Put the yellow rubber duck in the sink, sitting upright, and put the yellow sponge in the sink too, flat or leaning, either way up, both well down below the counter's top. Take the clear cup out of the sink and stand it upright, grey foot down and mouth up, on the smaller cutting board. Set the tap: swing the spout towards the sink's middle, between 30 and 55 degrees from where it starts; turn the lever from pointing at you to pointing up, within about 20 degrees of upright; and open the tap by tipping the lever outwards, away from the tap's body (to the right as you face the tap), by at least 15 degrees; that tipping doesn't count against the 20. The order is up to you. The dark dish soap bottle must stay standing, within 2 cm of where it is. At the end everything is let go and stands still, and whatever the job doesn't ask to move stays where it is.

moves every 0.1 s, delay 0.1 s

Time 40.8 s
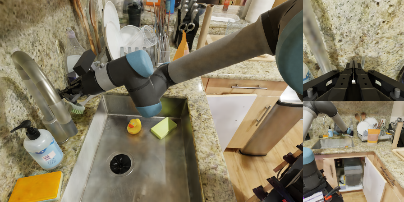C543 R426589352410543502503500600001

R489500510
R496505514
R498509515
R500510514
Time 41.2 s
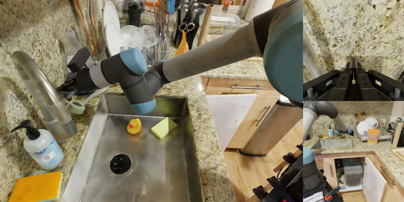C543 R424590356410543502503500600001

R500509512
R500506507
R500503503
hold
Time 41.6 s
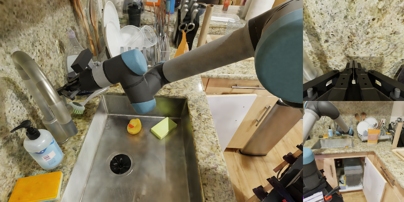C543 R424592359410543502503500600001

hold
R509498498
R517496495
R534490495500502500499
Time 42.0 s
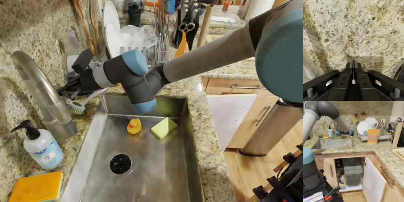C543 R426592358410543502503500600001

R544486498501504500499
R558480498501506500514
R563477495501507500506
R564472487500508501513
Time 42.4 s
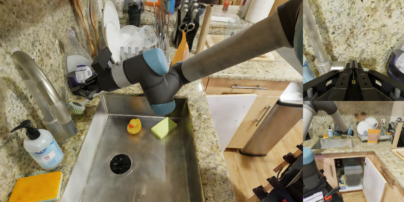C543 R445588357411544508509500600013

R561469481500509501500
R555465471500509501521
R551463464501509500515
R542461456501508501528
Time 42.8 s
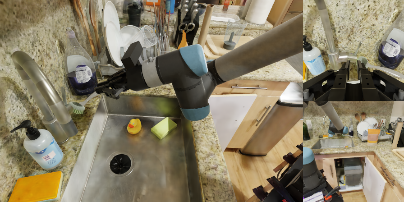C543 R466577347412544518520500598027

R538461452500508501515
R529462447500508501528
R524463444500509500515
R506468441500509500529
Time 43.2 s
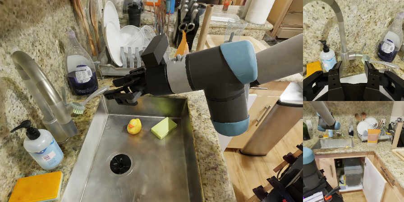C543 R477564329414543528531500595056

R493473439500509500516
R480481448500507501524
R477487457500506500511
R479494472500504500512
